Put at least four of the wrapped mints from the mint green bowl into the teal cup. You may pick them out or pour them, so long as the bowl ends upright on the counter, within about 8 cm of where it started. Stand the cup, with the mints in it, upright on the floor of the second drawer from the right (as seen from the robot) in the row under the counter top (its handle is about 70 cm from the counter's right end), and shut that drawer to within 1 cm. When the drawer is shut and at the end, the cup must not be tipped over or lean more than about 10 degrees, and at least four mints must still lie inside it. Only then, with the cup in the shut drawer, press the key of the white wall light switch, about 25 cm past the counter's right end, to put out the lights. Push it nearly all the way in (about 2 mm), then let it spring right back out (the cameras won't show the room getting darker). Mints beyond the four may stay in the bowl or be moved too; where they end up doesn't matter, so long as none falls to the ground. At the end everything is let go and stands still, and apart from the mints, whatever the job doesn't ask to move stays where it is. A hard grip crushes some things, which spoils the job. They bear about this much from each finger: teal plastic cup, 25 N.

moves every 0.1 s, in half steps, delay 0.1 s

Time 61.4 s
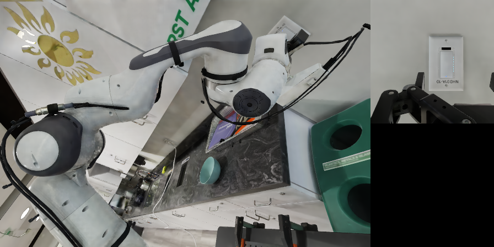C512 R532573406548538579415500552088e422465338

hold
hold
hold
hold
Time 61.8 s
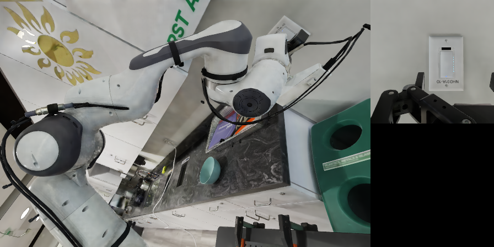C512 R532573406548538579415500552088e422465338

hold
hold
hold
hold
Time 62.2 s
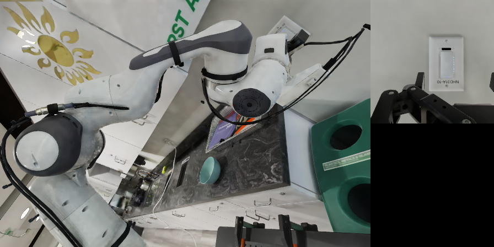C512 R532573406548538579415500552088e422465338

done
